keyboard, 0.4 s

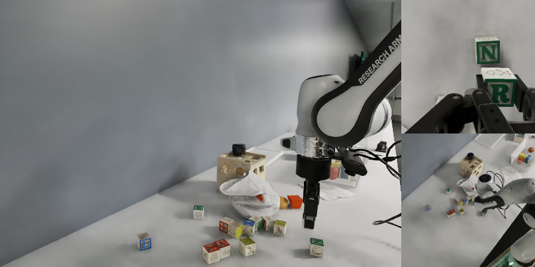R 273 328 603, 2 100 0, -37 1 -93, 30. Camera 413, 0 19 98, 100 -2 0

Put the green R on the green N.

> d4 f9 w1 q1 x30
